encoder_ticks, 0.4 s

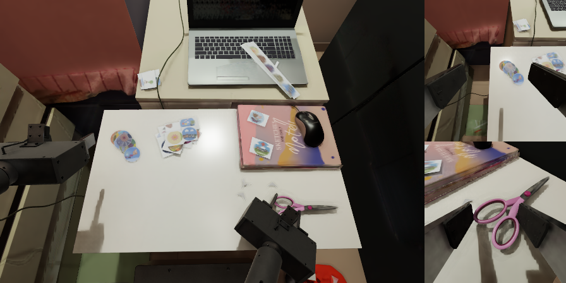R joints 132 -99 8 93 -5 -130 -71, 382 -238 31, 57 -48 -67, -64 -77 0, 59. L joints -126 -90 142 -119 6 115 -50, 516 263 164, 67 1 -74, 2 -100 0, 86. Camera 313 -39 599, 41 -3 -91, -2 -100 2
3547,925,2139,3106,1989,571,1239,59,618,1030,3660,690,2114,3360,1480,86

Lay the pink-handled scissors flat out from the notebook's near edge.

3538,931,2132,3095,1986,587,1248,71,619,1031,3660,695,2112,3358,1483,86
